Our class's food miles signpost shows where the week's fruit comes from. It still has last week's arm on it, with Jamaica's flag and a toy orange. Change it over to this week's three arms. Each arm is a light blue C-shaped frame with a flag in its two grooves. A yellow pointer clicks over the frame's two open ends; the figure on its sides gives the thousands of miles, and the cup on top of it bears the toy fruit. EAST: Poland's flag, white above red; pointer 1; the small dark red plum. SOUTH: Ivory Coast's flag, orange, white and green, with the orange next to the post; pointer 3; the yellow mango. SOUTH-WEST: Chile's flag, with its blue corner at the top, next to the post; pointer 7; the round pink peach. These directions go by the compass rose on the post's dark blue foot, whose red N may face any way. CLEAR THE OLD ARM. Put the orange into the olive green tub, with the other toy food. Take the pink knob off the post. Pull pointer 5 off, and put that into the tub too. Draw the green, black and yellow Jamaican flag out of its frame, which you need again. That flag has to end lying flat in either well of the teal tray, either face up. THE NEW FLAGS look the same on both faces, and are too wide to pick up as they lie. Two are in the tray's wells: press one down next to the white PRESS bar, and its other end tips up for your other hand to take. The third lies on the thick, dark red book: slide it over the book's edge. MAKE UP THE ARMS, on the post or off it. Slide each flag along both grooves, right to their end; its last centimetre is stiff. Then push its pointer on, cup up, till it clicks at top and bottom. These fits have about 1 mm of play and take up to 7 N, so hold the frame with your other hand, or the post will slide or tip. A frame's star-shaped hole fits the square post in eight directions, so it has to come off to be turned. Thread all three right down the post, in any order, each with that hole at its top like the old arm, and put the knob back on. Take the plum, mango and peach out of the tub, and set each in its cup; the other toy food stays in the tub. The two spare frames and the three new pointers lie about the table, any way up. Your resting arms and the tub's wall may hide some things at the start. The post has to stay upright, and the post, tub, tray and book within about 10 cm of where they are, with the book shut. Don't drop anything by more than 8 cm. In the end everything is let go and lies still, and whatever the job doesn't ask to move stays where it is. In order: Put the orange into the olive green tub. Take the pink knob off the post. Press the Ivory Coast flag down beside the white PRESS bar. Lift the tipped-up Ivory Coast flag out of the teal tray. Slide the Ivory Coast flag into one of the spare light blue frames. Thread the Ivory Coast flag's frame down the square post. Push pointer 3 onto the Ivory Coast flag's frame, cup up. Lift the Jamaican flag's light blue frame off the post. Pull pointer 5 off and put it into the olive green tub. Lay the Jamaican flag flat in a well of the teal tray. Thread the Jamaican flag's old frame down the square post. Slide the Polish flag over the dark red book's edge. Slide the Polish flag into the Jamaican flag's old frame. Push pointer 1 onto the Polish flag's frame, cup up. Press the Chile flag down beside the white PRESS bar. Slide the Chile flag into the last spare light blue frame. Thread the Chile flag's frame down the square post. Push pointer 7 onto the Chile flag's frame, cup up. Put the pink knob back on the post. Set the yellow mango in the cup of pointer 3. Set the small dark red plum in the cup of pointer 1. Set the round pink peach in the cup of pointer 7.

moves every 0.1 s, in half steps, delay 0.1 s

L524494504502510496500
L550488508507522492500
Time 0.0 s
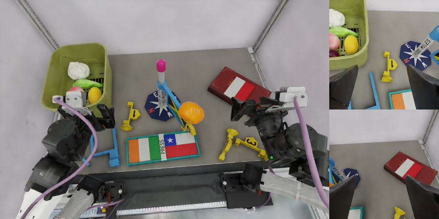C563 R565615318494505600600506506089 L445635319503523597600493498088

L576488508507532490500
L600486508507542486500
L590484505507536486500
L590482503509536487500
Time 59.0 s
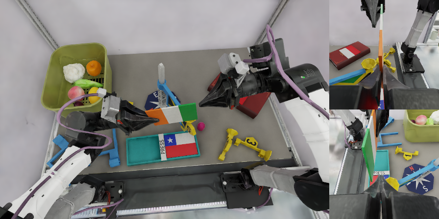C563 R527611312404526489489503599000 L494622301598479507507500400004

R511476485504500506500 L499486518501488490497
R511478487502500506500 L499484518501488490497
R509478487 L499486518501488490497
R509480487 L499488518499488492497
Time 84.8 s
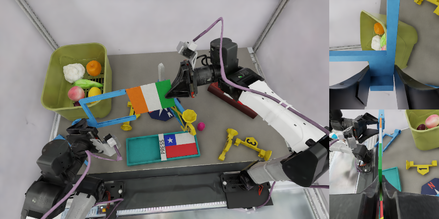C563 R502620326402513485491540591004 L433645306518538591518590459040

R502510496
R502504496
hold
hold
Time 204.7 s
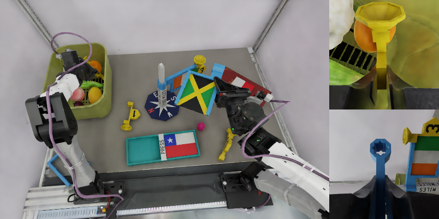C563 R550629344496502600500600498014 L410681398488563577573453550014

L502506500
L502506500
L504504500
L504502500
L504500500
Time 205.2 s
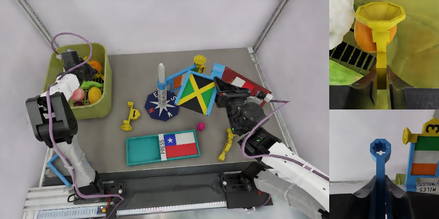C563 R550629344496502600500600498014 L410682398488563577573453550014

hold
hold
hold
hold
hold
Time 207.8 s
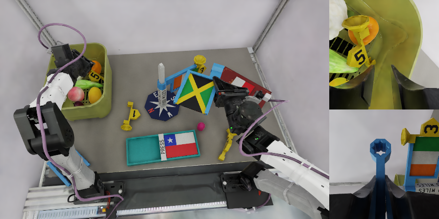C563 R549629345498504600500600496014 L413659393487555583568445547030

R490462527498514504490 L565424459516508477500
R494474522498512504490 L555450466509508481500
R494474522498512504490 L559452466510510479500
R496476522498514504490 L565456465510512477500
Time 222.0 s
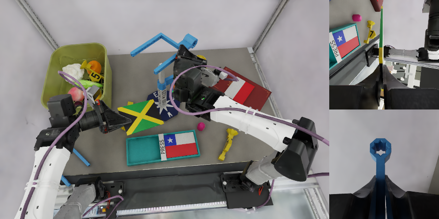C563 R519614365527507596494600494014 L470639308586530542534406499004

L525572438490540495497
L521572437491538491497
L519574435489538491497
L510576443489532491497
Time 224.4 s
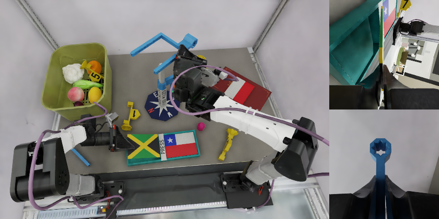C563 R519614365527507596494600495014 L466683298592537514537407498004

L502492498494498494497
L502490498494498494497
L502490498494498494497
L504490498494498494497
L504490498494500494497
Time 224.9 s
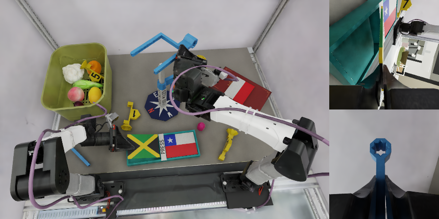C563 R519614365527507596494600495014 L466683298592537514537407499004

L504490498494500496497
L502492498496500496497
L502492500
L502494502
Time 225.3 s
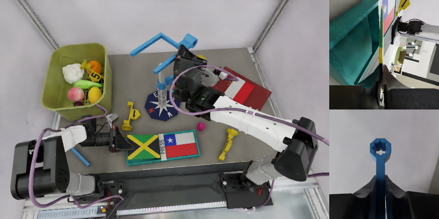C563 R519614365527507596494600495014 L466682297593535513535407501004

L500496504
L500498504
L500498504
L500498504
L500498504
L500498504
L500500504
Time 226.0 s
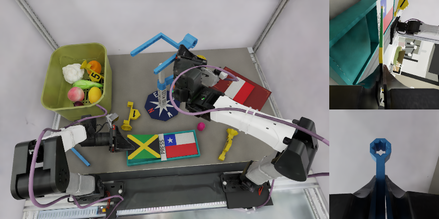C563 R519614365527507596494600495014 L466682297593535513535406501004

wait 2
L498508500
L496514498
L496522496
L496528494
L499534492
L499536490
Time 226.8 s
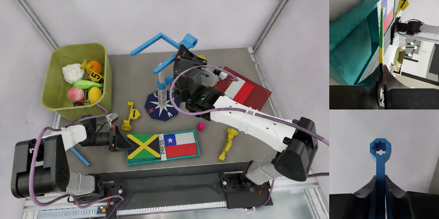C563 R519614365527507596494600495014 L466683298593535514535406501004

L501536488
L501536486
L501536484
L499538484
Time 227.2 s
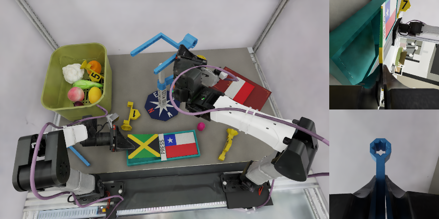C563 R519614365527507596494600495014 L466685298593533514534406500004

L499538484
L497534482498502506497
L497532482497502508497
L497532482497502510497
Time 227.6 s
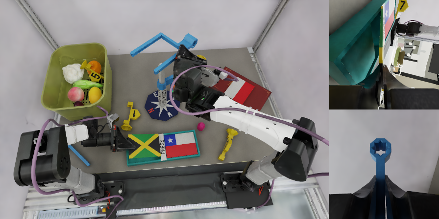C563 R519614365527507596494600495014 L466686299594531515531405500004

L497532482497502510497
L497532482497502510497
L497530482497502510497
L497528486497502510497
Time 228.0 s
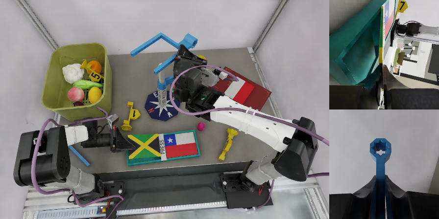C563 R519614365527507596494600495014 L466686298594530516530405500004

L497526486497504512497
L499524488497504512497
L499524488497504512497
L499522488497504512497
L499522488497504512497
L499522488497504512497
L499522488497504512497
L499522488497504512497
L499522488497504512497
L499522488497504512497
L499522488497504512497
L499524486497504512497
L499524484497504512497
L501526482497504514497
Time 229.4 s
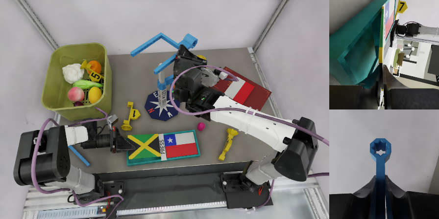C563 R519614365527507596494600495014 L466687298594529517530404500004

L501526482497504514497
L501526482497504514497
L501524482495506516497
L501524482495506516497
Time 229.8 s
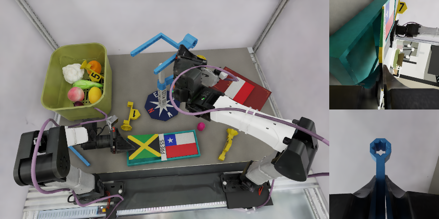C563 R519614365527507596494600495014 L466687298594529518529404500004

L501524482495506516497
L501524482495506516497
L501524482495506516497
L501522482495506516497
L501522484495506516497
L501522482495506516497
L501524482495506516497
L501522482495506516497
L501522482495506516497
L501522482495506516497
L499512484495506512497
L495502486495504508497
L493492487498504504497
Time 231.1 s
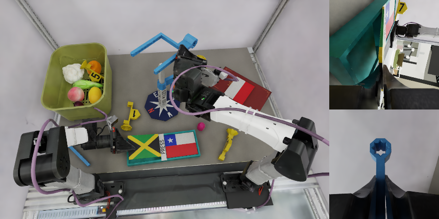C563 R519614365527507596494600495014 L466687298594529518529404500004

L491482489496502502497
L493484491494502502497
L494486496494502502497
L496488500
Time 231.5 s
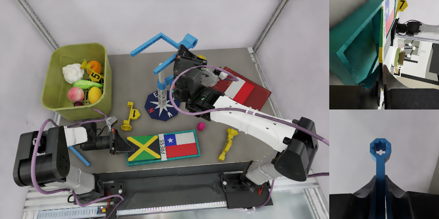C563 R519614365527507596494600495014 L465687296594529516530405499004

L496486504
L498486506
L498486506
L500486506
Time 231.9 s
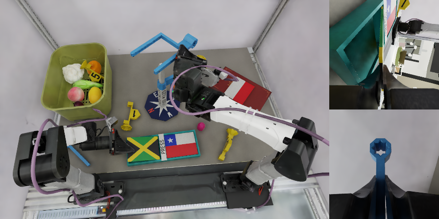C563 R519614365527507596494600495014 L465687296594531515531405499004

L500490504
L500492502
L500496500
hold
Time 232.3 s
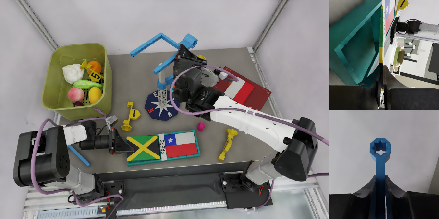C563 R519614365527507596494600495014 L465686296594531515531405501004

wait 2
L502500502
L504502500
L506506500
L506508500
L506510498
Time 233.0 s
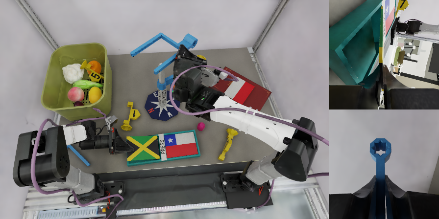C563 R519614365527507596494600495014 L465686297594531516531405499004

L506510494
L509512493
L509516491
L511520489
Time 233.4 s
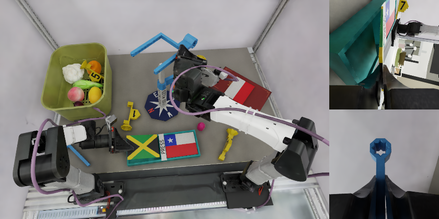C563 R519614365527507596494600495014 L465686298594530517531405499004

L511522489494502498497
L511526489494502500497
L511528489494504502497
L509528487496504504497
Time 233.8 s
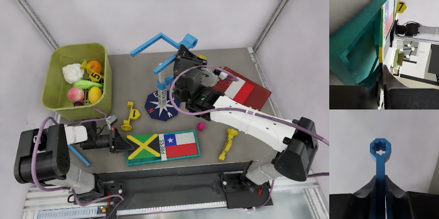C563 R519614365527507596494600495014 L465687298594528518528404499004

L507526484496504504497
L507524483494504506497
L505524482494504506497
L505522482493504508497
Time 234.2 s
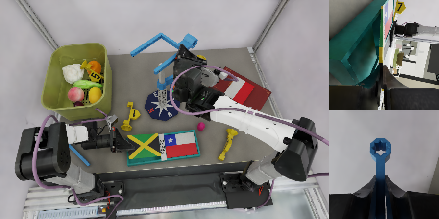C563 R519614365527507596494600495014 L466687298595526517527404498004

L505522482493504508497
L505522482493504508497
L505520482493504508497
L503520482493504508497
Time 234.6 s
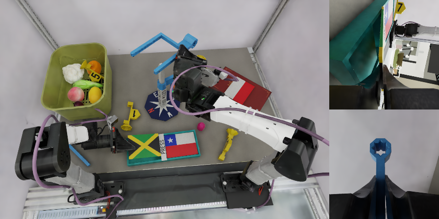C563 R519614365527507596494600495014 L466688298595526518527404498004

L503518482493504508497
L503518482493504508497
L503518482493504508497
L503518482493504508497
L503518482493504508497
L503518482493504508497
L503518482493504508497
L503518482493504508497
L501514482495504508497
L500508480497504508497
L498504480499502508497
L496500480501502510497
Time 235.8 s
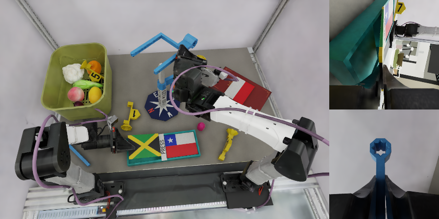C563 R519614365527507596494600495014 L466688298595526518527404498004

L494496477503502510497
L492494479503502508497
L493498481
L495500482
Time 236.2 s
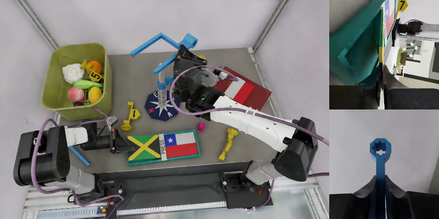C563 R519614365527507596494600495014 L466687296594528517530405494004

L497500484
L497500484
L497498488
L497496492
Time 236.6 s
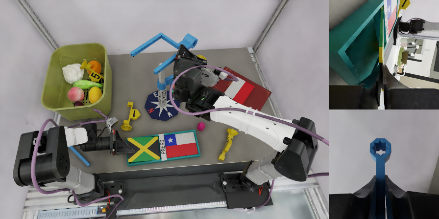C563 R519614365527507596494600495014 L465688295594530516531405494004

L499494492
L499494492
L499494492
L499494492
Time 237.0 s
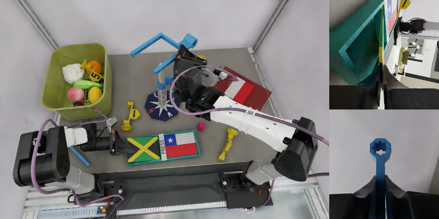C563 R519614365527507596494600495014 L465688295594530517531405494004

L501494492
L502496494
L502498494
L502498494
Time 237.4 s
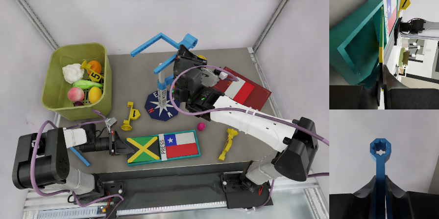C563 R519614365527507596494600495014 L465688295594530518532405493004

L502498496
L502498496
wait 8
L502502498494500498497
L502506498492500497497
L504508500492500497497
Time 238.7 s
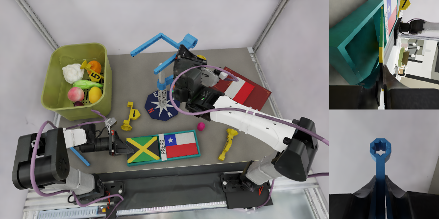C563 R519614365527507596494600495014 L465688295594530518531405494004

L506512502490500497497
L508512505492500499497
L510514507
L510512507
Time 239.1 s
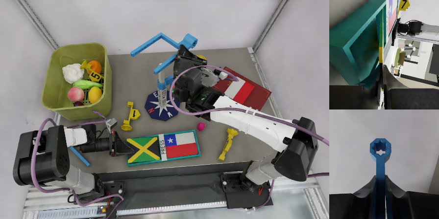C563 R519614365527507596494600495014 L465689295594530517530405502004

L508510507
L506508506
L504508506506504500497
L504508506508504501497
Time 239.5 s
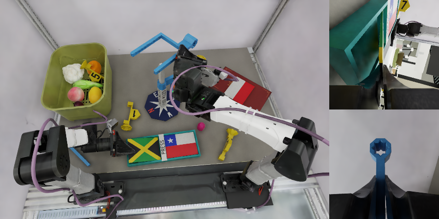C563 R519614365527507596494600495014 L466689295594530517530405504004

L504508506508504501497
L502506506508504501497
L500504506506502502497
L500504504
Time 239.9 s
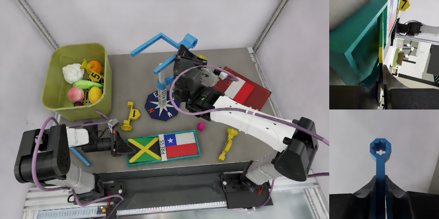C563 R519614365527507596494600495014 L466689295594529516529404503004

L500504504506502502497
L498502504
L498502504
L498502504
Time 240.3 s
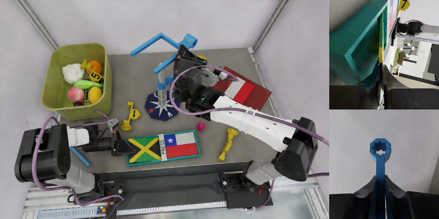C563 R519614365527507596494600495014 L466690295594529516529404501004

L498502504
L498502504
L498502504
L498502504
L498502504
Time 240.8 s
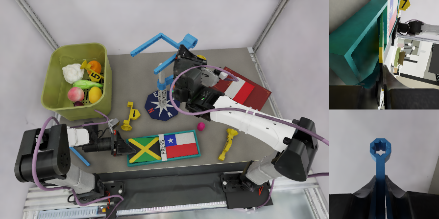C563 R519614365527507596494600495014 L466690295594529516530404500004

L498500504
hold
hold
hold
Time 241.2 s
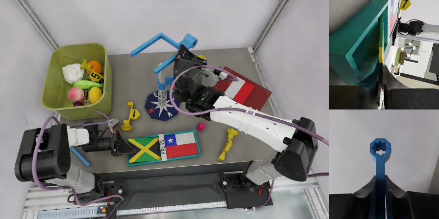C563 R519614365527507596494600495014 L466690295594530516530405500004

hold
hold
L500498504
L500500504500502500497
L500500506
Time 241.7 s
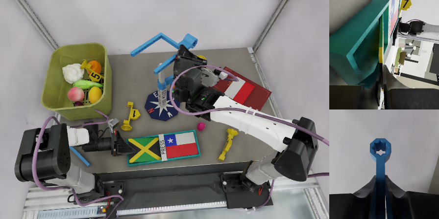C563 R519614365527507596494600495014 L466690295594531515531405501004

L500502506
hold
hold
hold
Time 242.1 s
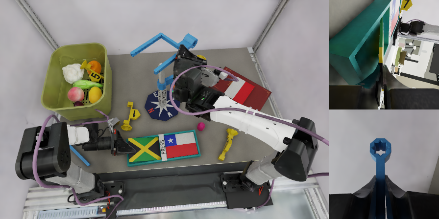C563 R519614365527507596494600495014 L466690296594531515531405501004

hold
L500500502502502498514
L500498502502502498511
L500498502502502498509
hold
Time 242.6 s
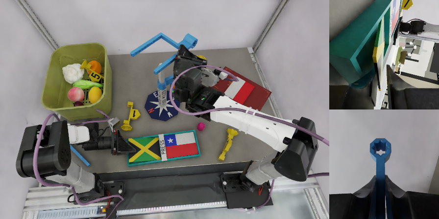C563 R519614365527507596494600495014 L466691296594531514531405500015

hold
hold
L493492483498504498500
L486488469496508500500
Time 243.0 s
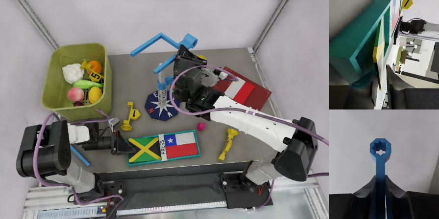C563 R519614365527507596494600495014 L466691296594531513531405499014

R500504500497500492490 L468480470490504499500
R502510500493500485490 L454476476484498501500
R503498484490498471490 L449468484474494500500
R504486470487494459490 L457458485468494500500
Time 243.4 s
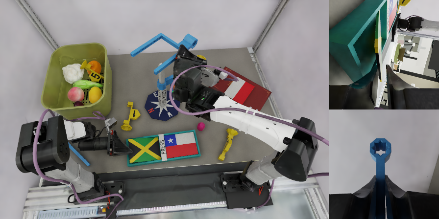C563 R519615365527508596497600493014 L460687295594530514530405503014

R508464448488490449490 L482450473460498499500
R511440433488488445490 L501446466454502499500
R518432427490488443490 L515444461454506501500
R523438432490490441490 L519442467456506503500
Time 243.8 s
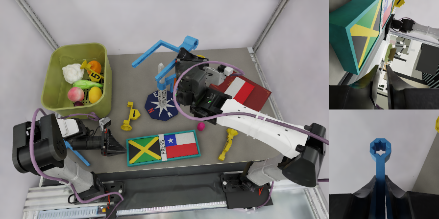C563 R520608357522507597518598489014 L459681294595530511527406518014

R527456438489494437490 L520444471460506505500
R526470444487496435490 L520448473460506505500
R524482452485496433490 L518454475462506505500
R523490456485496435490 L516458477463506507500
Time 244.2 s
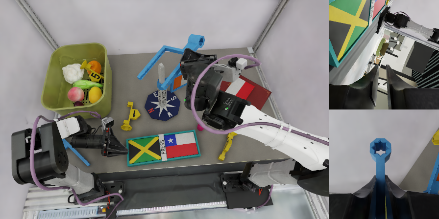C563 R523601348519505598542590487014 L462673292595531503529409529014

R523498462485496435490 L513462481465504509500
R521506463485496435490 L511464483469504510500
R519514467485496435490 L509468485473504510500
R516518471487496435490 L509470487473504510500
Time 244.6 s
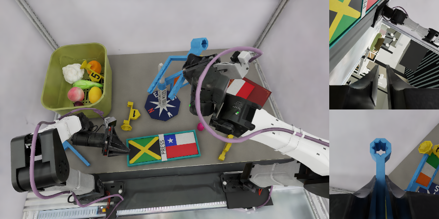C563 R524600344517506598562577484014 L464668291595533498531412537014

R516522475487496435490 L509474487475504512500
R516526477487498437490 L509476489479506512500
R514534479485498435490 L507478488481504513500
R512542479483498433490 L505480490481504513500
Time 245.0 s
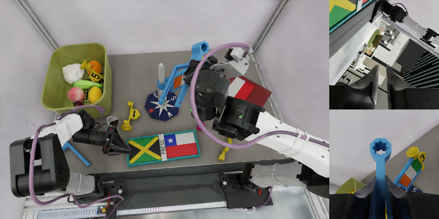C563 R525602341516507599580558483014 L466665291594535493534416542014

R511546481483496433490 L505482492481502513500
R511548483483496433490 L505482492483504515500
R511550485483496431490 L504482494485502515500
R509556485483496429490 L502482494485502515500
